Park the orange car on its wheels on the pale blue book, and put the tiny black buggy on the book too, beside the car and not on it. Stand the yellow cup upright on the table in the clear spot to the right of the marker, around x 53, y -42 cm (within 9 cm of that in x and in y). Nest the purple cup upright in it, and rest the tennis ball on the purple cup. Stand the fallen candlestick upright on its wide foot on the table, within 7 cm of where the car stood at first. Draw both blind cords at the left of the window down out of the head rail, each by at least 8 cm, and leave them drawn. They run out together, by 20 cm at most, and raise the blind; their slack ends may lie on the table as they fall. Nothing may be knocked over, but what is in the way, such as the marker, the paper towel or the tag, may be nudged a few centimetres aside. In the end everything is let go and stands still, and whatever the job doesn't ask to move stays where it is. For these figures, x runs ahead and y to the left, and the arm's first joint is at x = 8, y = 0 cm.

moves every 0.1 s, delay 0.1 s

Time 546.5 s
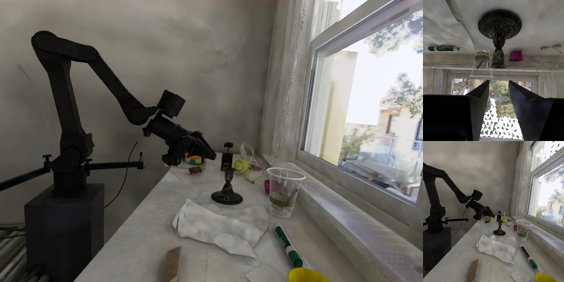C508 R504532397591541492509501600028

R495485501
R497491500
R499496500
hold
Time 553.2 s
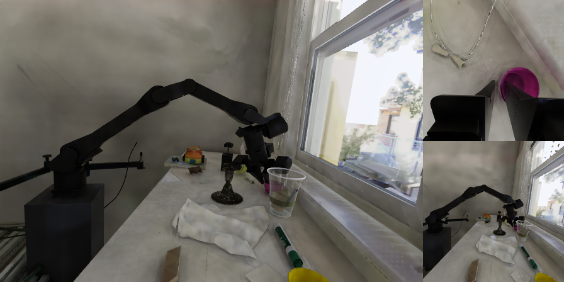C508 R548557418538589526579484441014

R500501499500500500494
R500500500500500500495
R499500500500500500495
hold
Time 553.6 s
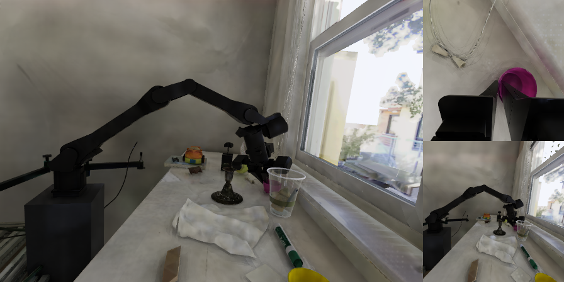C508 R548557418538589526579484441003

hold
hold
hold
R496497499500500500507
R491494497
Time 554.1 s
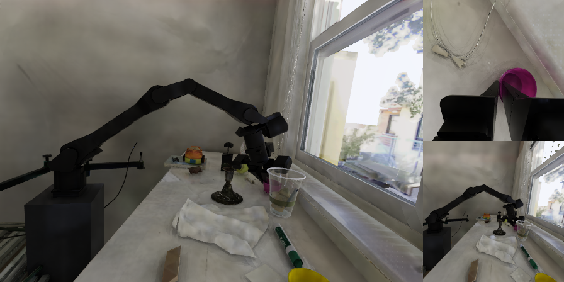C508 R548556418538589526579484441003

R490491498
R491491499
R493489502
R494488505
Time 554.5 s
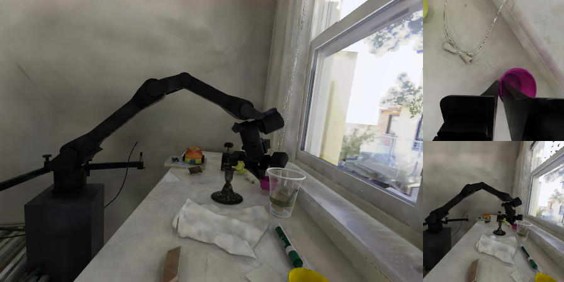C508 R545553418538589526579484441003

R494487506
R494487505
R495488504
R495489504
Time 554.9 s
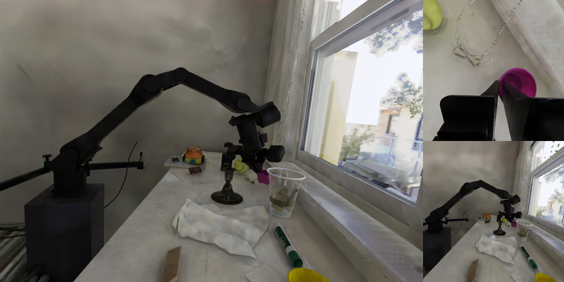C508 R542548420538589526579483441003

R497493503
R499497501
hold
hold
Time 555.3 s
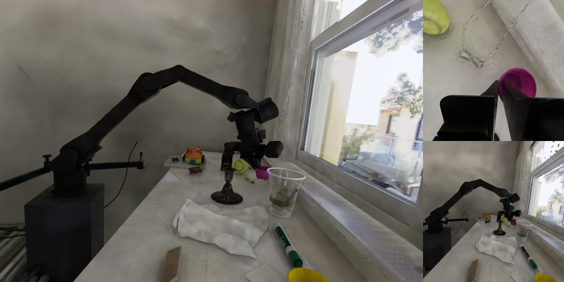C508 R541546421538589526579483441003

hold
R506474481501507497500
R510418438502522489500
R504373404503534482500
R498412433502523487500
R492447460502514492500
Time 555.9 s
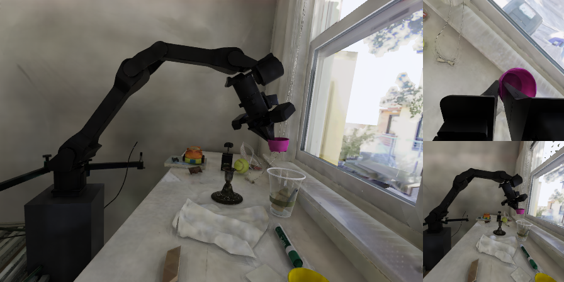C508 R544514396558580513554474420003

R494481485501505498500
R497489491500503499500
R500498500
R500501501
